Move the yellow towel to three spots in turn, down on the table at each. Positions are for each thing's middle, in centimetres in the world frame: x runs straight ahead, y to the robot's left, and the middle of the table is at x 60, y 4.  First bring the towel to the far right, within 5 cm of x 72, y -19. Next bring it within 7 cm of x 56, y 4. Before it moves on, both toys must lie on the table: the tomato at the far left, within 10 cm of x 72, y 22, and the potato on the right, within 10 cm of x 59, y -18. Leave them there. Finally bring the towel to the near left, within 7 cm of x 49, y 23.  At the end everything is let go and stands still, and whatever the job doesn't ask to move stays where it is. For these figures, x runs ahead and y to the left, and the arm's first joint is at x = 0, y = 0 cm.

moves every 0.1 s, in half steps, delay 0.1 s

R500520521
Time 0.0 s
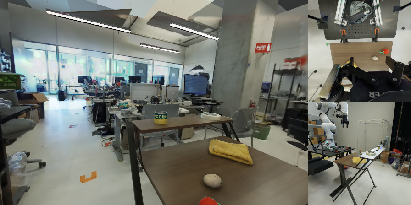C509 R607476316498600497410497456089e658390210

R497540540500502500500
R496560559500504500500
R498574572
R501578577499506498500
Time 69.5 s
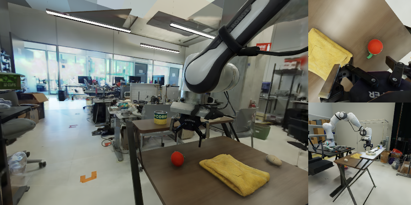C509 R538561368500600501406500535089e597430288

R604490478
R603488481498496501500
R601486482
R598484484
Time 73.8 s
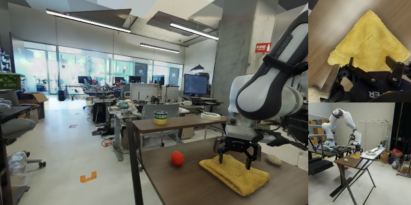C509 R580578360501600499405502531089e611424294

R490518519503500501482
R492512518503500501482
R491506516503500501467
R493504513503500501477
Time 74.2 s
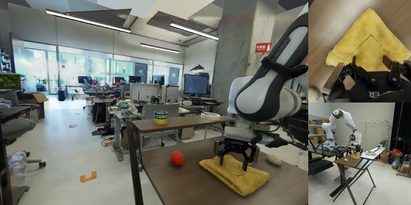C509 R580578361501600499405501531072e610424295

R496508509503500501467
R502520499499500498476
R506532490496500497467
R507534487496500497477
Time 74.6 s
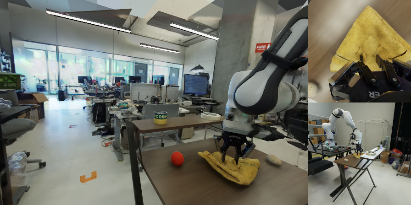C509 R578574364499600501405499531037e611422294

R504528491496500497467
R504530486496500497476
R507534483496500497486
R506528486496500497489
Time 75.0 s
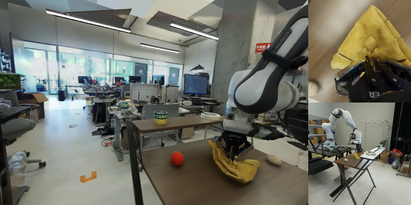C509 R578573364499600502405499531011e612422294

R506506486496500497489
R506486486496500497489
R506456486
R504426486
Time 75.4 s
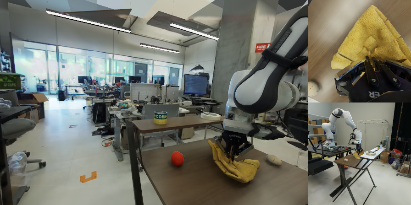C509 R578573364499600501405499531011e612421293

R503432489
R506448490
R509472488
R509492488
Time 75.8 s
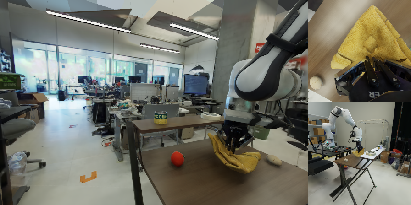C509 R578565364499600500405499531011e614417290

R507500492
R503500496
hold
R497498504
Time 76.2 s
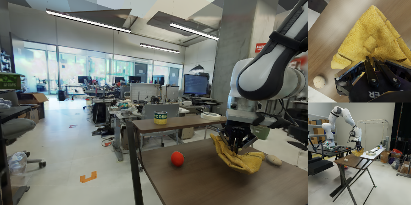C509 R579564362500600500405501530011e613415289

R498498505
R497498504
R497498504
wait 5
R481502485
R464502467
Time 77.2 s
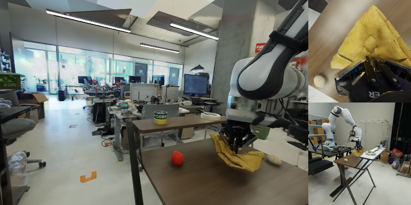C509 R579564362501600500405501530011e613415288

R444502446500502500490
R431502431
R433500427
R435498426501502502490
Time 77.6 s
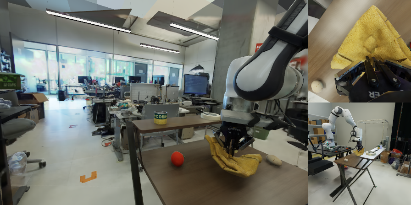C509 R571564356501600499405501531011e610415286

R440498428
R440498428503504501490
R458498448
R455500447
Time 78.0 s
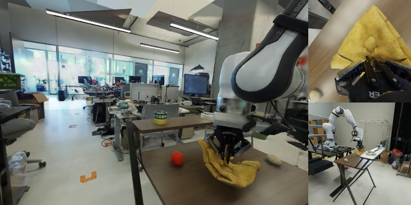C509 R561564345502600498405502532011e605414281

R453502446
R448502442504502503490
R459502454505502504490
R464510458505502504490
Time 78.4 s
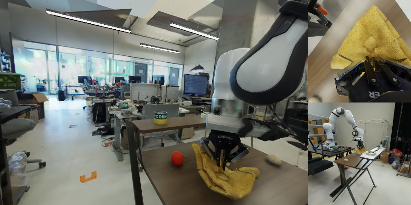C509 R553564337502600498406503533011e602414278

R469516464505502504490
R471520468
R472522470
R473524476
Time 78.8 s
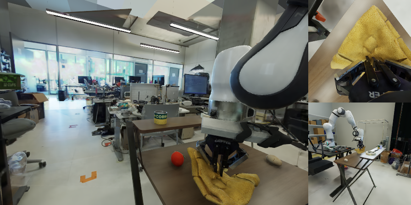C509 R548565332502600498406502534011e600414275

R483522484
R486526491
R490530494
R489534497
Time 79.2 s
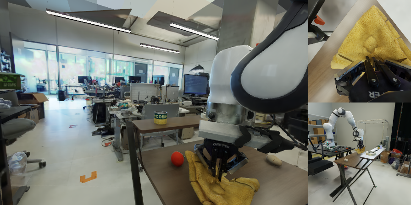C509 R546566329502600499406502534011e598414274

R488536495
R486536496
R485534497
R487528500
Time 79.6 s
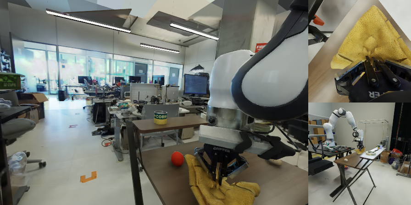C509 R546569328502600499406502534011e597415275

R486522503
R486518503
R486516503
R486516503
R486516503
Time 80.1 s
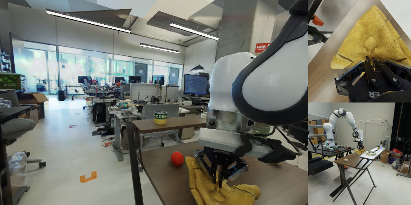C509 R546570328502600499406502534011e597416275

R488516502
R492512502
R495506503
R497502504
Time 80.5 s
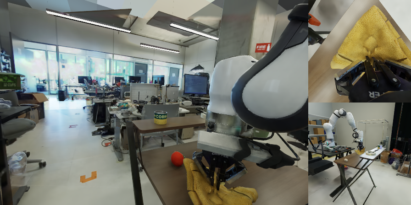C509 R545572328500600500406500534011e596417275

R499498503
hold
hold
hold
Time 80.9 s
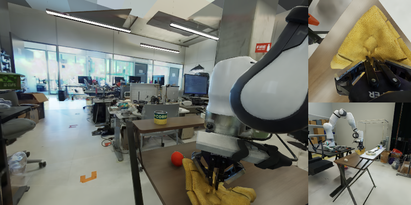C509 R544572328500600500406500534010e595418276

hold
hold
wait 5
R502498499499500498540
R501498497499500498540
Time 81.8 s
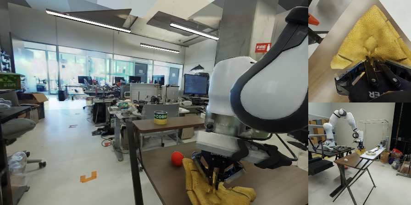C509 R545572328500600500406500534011e595418276

R501498497499500498540
R501498497499500498540
R501498497499500498540
R501498497499500498540
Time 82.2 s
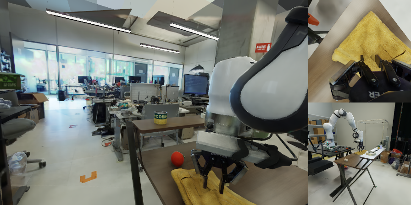C509 R545572328500600500406500534042e595418276

R500498500500500500540
R500498500500500500534
R500498500500500500525
R500498500500500500516
